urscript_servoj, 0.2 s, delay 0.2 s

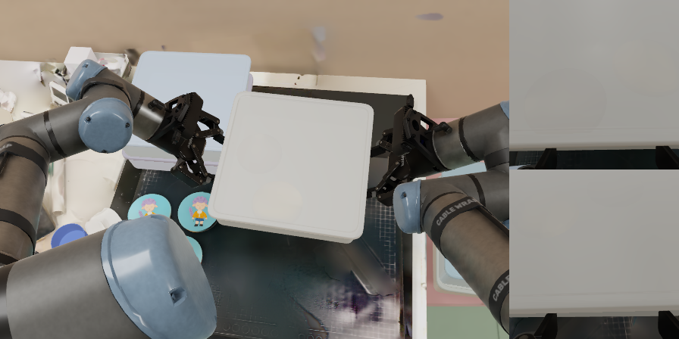R joints -80 -95 -126 -33 131 -67, 468 -124 176, 9 68 -72, 99 -14 0, 87. L joints -66 -98 -109 -89 54 130, 486 145 178, -9 -68 -73, -99 14 -1, 87. Camera 13 -7 987, 49 10 -86, 6 -99 -8
servoj([-1.4000, -1.6532, -2.2049, -0.5767, 2.2893, -1.1649]) # right
rq_move(1) # right
servoj([-1.1551, -1.7144, -1.9076, -1.5450, 0.9420, 2.2711]) # left
rq_move(1) # left

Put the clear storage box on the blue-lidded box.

servoj([-1.3461, -1.7106, -2.1421, -0.5445, 2.2758, -1.1074]) # right
rq_move(0) # right
servoj([-1.1230, -1.7727, -1.8317, -1.5888, 0.9513, 2.3022]) # left
rq_move(2) # left
